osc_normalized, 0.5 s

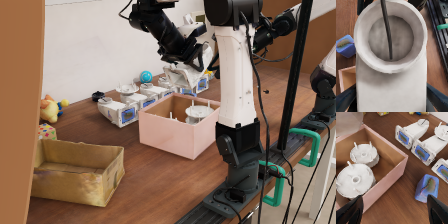R 278 -52 175, 53 64 -55, 78 -62 3, 70. L 275 71 218, -14 -63 -76, -99 13 7, 63. Camera -289 807 480, 61 -69 -40, -75 -66 -1

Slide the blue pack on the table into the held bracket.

[0.436, -0.022, -0.173, -0.280, 0.367, -0.338, -0.33, 0.108, 0.028, 0.031, 0.013, 0.376, 0.437, 0.54]
